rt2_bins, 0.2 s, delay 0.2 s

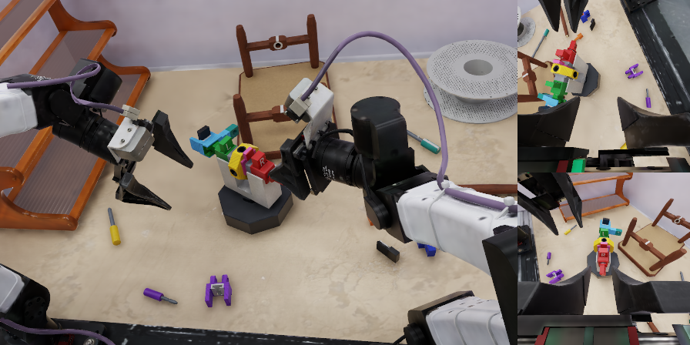R 248 -79 172, 47 86 -18, 88 -47 3, 41. L 224 97 152, -12 -83 -55, -93 29 -23, 77. Camera -250 -196 701, 65 21 -73, 14 -98 -16

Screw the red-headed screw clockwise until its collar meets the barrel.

0 127 130 127 126 125 128 140 128 128 128 128 128 128 33
